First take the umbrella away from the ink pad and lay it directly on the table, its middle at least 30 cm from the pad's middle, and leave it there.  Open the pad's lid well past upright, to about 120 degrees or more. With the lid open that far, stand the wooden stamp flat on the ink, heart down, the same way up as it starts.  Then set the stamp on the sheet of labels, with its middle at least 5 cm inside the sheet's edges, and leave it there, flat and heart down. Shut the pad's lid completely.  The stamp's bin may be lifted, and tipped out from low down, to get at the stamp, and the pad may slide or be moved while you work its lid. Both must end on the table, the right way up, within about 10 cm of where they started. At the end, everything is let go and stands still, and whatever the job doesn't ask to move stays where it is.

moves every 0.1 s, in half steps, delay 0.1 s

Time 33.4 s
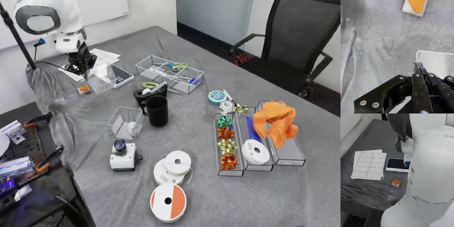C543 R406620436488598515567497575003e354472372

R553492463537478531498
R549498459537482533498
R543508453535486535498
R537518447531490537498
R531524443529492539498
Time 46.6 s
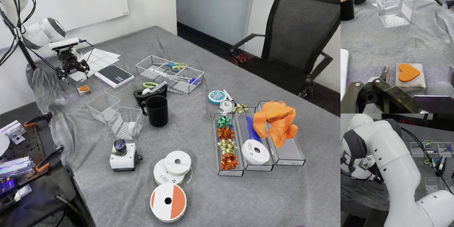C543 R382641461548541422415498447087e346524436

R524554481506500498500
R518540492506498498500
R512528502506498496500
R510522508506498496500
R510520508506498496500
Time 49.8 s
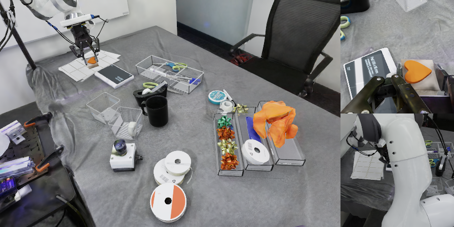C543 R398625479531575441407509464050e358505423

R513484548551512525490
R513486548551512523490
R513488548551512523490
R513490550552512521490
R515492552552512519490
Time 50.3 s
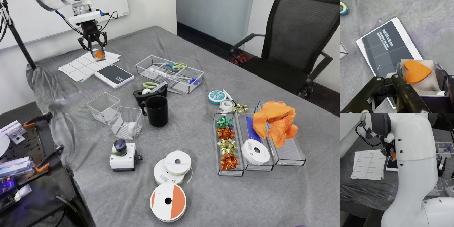C543 R404624492517593467403509475050e364498416

R517492552552512517490
R517492554554512517490
R519494556554512515490
R521496556554512513490
R523498557554514509490
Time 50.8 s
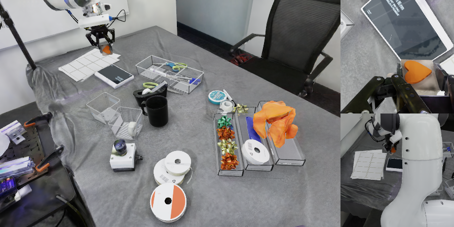C543 R411624505507600499401507487050e370496412

R525500559552514509490
R527506563552514507490
R531514567552514505490
R534520569554516503490
R536526569552516501490
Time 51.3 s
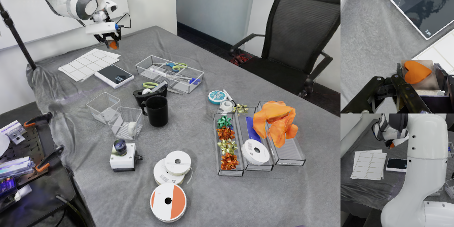C543 R417624518505595531400505500050e377499410

R538526571552516499490
R542526571552516499490
R544528575552518499490
R550530577554518497490
R546554569550516497490
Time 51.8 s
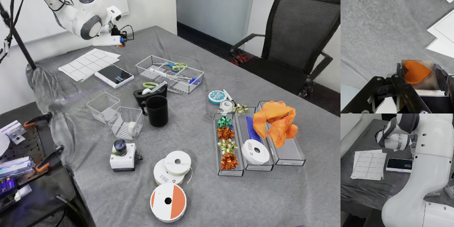C543 R422627531509580560401502513050e388511411

R541570557542512495490
R533578547536508495490
R525574533526504493490
R520562522518502492490
R516550514512500492490
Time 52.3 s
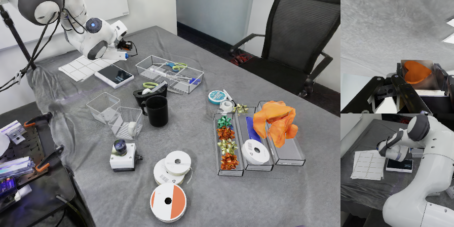C543 R427638539514564575402497520050e399532412

R510536512508500492490
R506528510506498492490
R504520508504498492490
R502520504502496492490
R502522502502496492490
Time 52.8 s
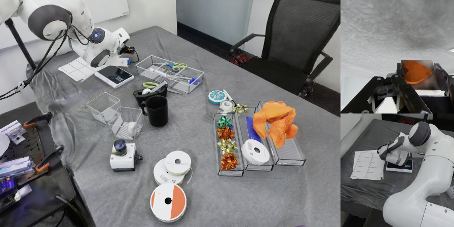C543 R429644540515561578402497522050e401541412

R500524500500496492490
R500526500500496492490
R500520500500496492490
R498514500500496492490
R498510500500496492490
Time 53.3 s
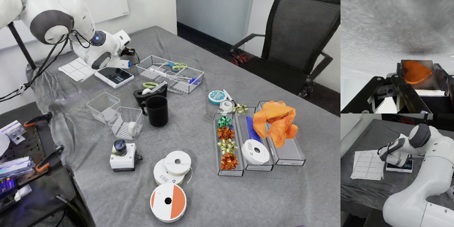C543 R429646541515561578402497521050e401544412

R498508500500496492490
R498508500500496492490
R498508500500496492490
R498508500500498494490
R498506500
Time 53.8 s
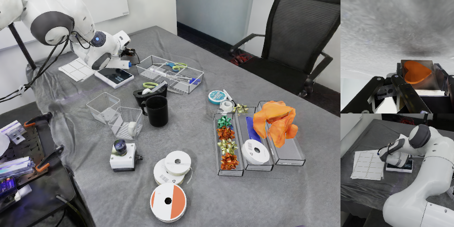C543 R429647541515561578402498520050e401545412

hold
hold
hold
hold
hold
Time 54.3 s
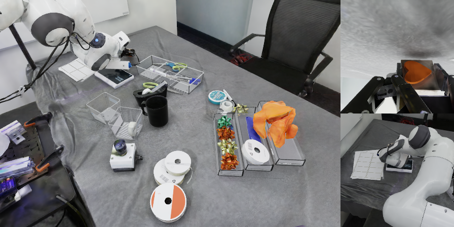C543 R429648541516560578402500520050e401546413

hold
hold
hold
hold
R500498500500500502539
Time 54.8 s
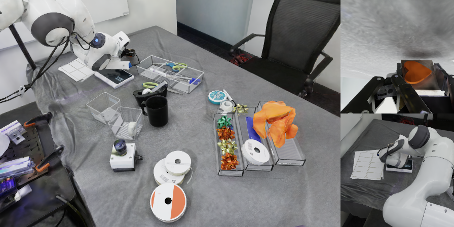C543 R429648541516560578402500520050e401546413

R500498500500500502539
R500498500500500502539
R498498500500500502531
R498498500500500502521
R498500500500500502512
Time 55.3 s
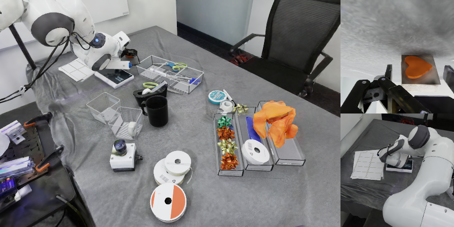C543 R429648541516560578402500520082e401546413

hold
hold
hold
hold
hold
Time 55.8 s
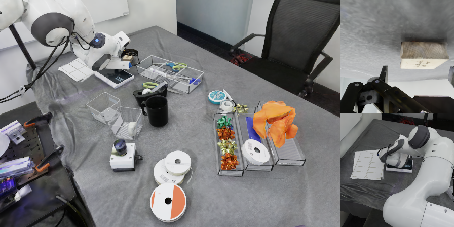C543 R429648541516560578402500520088e401545412

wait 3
R496460492492492502500
R494420484484482502500
R495392468472470505500
R493380448460460507500
R492404426452454507500
R488432412450450505500
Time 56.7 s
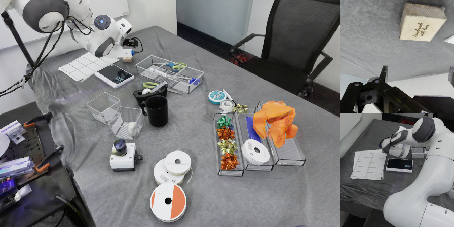C543 R429635541503569572400498506088e402533408

R484464410450448505500
R480482416452446505500
R482492426454446505500
R487494438458446505500
R491496446460448505500
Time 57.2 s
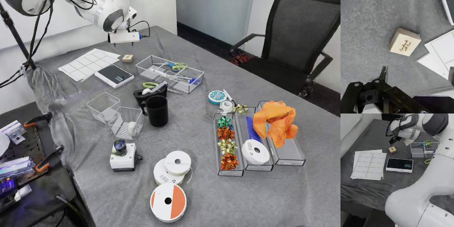C543 R427628525481588543403490477088e404520399

R495498450462448505500
R497506454464450505500
R497514458466450505500
R497528460466452507500
R497538462466452507500
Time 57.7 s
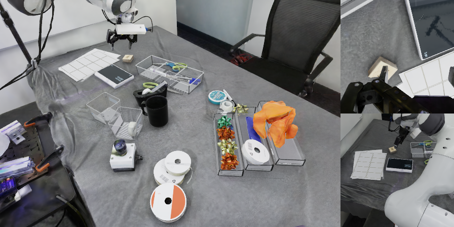C543 R426628510469595509414476454088e402521402

R497544462468454509500
R497546462468454509500
R497546462470454511500
R497546462470454511500
R498536482480466510500
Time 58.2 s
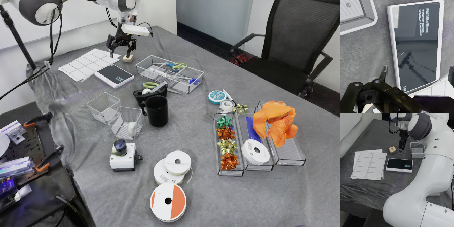C543 R425633497467591475430459442088e398531412

R498526502492478508500
R498516514500488506500
R500508516504492506500
R500506514506494506500
R498506514506492506500
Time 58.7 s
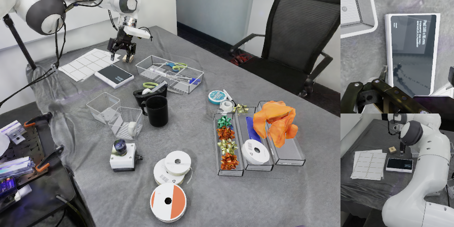C543 R425636495468588465436453439088e395540418

R494508512504494504500
R492506510
R494504508
R496500504
hold
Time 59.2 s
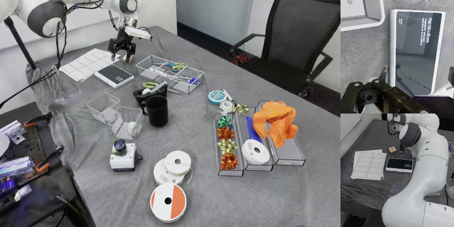C543 R425637496468588465439453436088e394542419

R500496498
R500496498
R498498498
R496498498
R496498498
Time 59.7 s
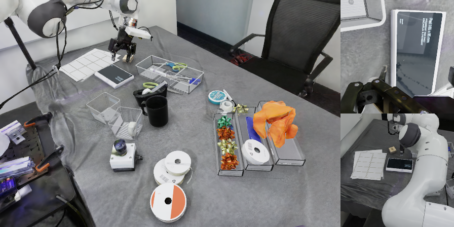C543 R425637497468588466439453436088e394542420

hold
hold
hold
hold
hold
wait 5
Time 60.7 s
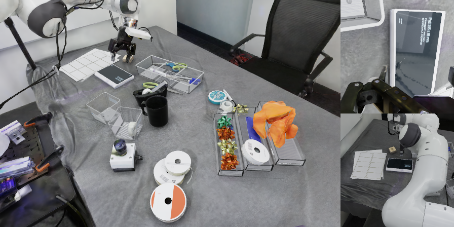C543 R425637496467588466439453437088e394542419

hold
hold
hold
hold
hold
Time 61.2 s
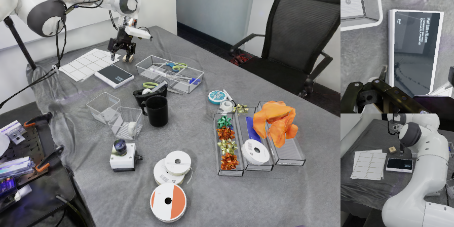C543 R425637496468588465439453436088e394542419

R502502504
R500508504
R498514506
R498520506
R496524506
R496528506
R496532508
R498534508
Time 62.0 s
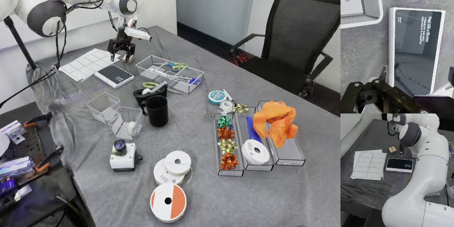C543 R424638496468588465440453436088e394542419

R498534510
R498534510
R498534512
R498534512
R498534514
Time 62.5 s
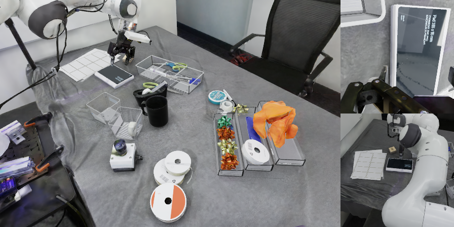C543 R423642496467588466440452436088e394543419

R498532514
R500532514
R502530512
R504530512
R504530510
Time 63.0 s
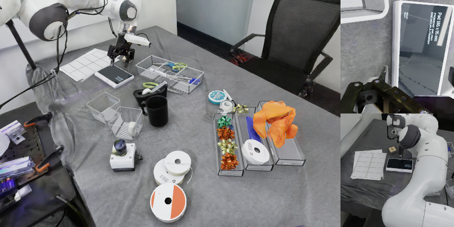C543 R422645496466588465440452436088e394545420

R504530510
R504530510
R504530510
R504530510
R504526510
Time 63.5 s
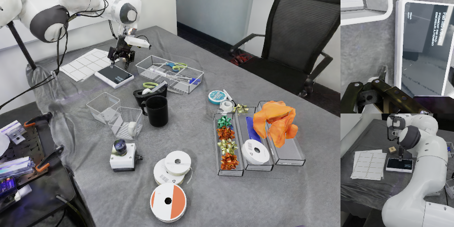C543 R421648496466588466440452436088e394546420

R504520512
R506518512
R506516512
R506516512
R506514512
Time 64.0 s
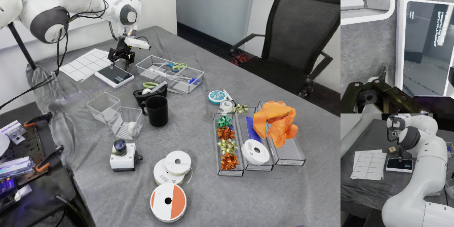C543 R421649496466588466440452436088e394547420

R508508510
R500500500500500500500
R500500500
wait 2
R504494496500502500500
R506490492
R506490492
R506490492
R506490492
R506490492
R506490492
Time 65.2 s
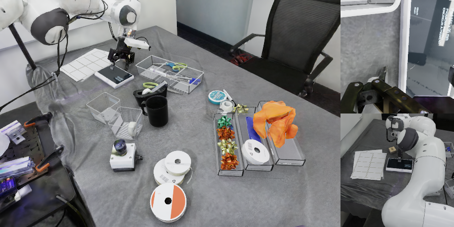C543 R421650497467588466439452436088e393548421

R502490494
R498490496
R496492500
R498494500
hold
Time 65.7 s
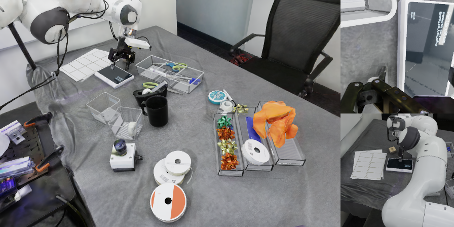C543 R422649496466588466439452437088e394547420

hold
hold
R502504500
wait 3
R498502496
R494502492500498498500
R492502488500496498500
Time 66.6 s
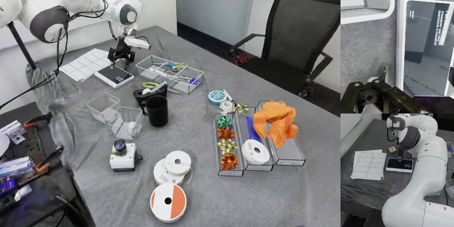C543 R421649496467588466439452437088e394546420

R488498484
R486494482500494498500
R486494482500494498500
R484492480496494500500
R484492478494496502500
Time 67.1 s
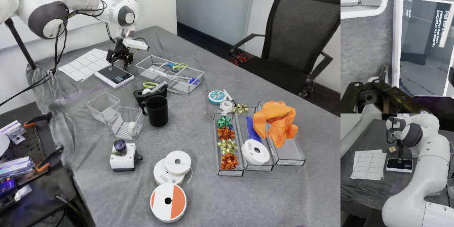C543 R419650494468588466440453435088e396543418

R484492478494498504500
R484490478494498506500
R485486476492500506500
R481484476490500508500
R479480474490500508500
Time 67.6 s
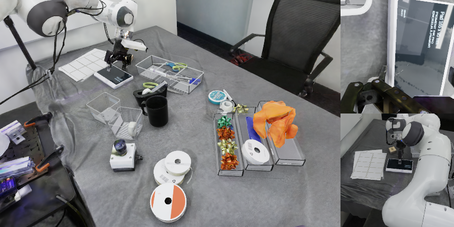C543 R417650492467587463442451435088e396541417

R477478475490500510500
R475474475490500510500
R475472475490500510500
R473470475490502512500
R473468475490502512500
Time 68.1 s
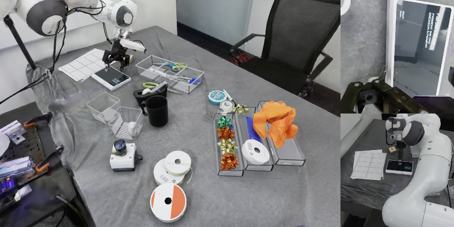C543 R415648488466585459443447437088e396540417

R473468475492502512500
R470466477492502512500
R472462481494502512500
R474456483494504510500
R494462504496504508500
